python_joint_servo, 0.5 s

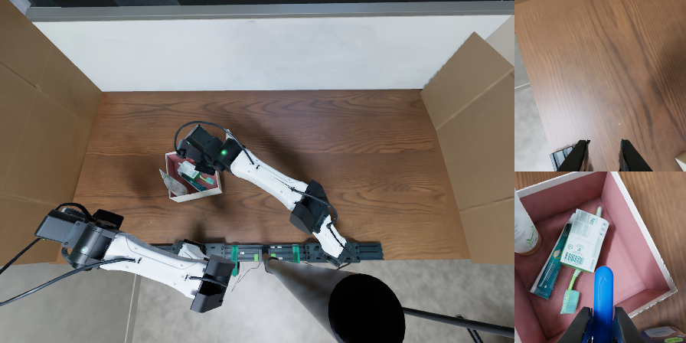R joints 56 127 122 -49 -5 -21, 315 228 195, 25 52 -82, 96 -25 14, 10. L joints 69 54 65 -66 0 0, 79 470 267, 19 53 -83, 94 -33 0, 19. Camera 28 31 907, 32 0 -95, -1 -100 0
right.servo_j([0.970, 2.224, 2.133, -0.862, -0.087, -0.369])
right.gripper.move(0.010)
left.servo_j([1.209, 0.945, 1.137, -1.156, 0.006, -0.003])
left.gripper.move(0.019)

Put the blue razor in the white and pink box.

right.servo_j([1.070, 2.462, 2.388, -0.879, 0.051, 0.018])
right.gripper.move(0.000)
